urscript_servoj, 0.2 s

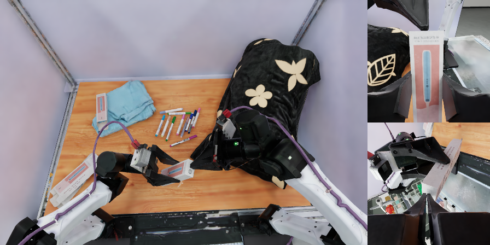R joints 41 67 77 -47 -33 68, 146 -21 339, 13 85 -51, -11 -50 -86, 0. L joints -31 64 25 59 67 -19, 142 30 271, -17 -98 13, -99 17 3, 48. Camera -34 21 902, 49 -2 -87, -2 -100 1
servoj([0.7097, 1.1709, 1.3404, -0.8276, -0.5832, 1.1936]) # right
rq_move(255) # right
servoj([-0.5477, 1.1086, 0.4321, 1.0224, 1.1725, -0.3348]) # left
rq_move(117) # left

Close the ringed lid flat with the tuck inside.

servoj([0.7066, 1.1680, 1.3716, -0.8631, -0.5986, 1.1832]) # right
rq_move(147) # left
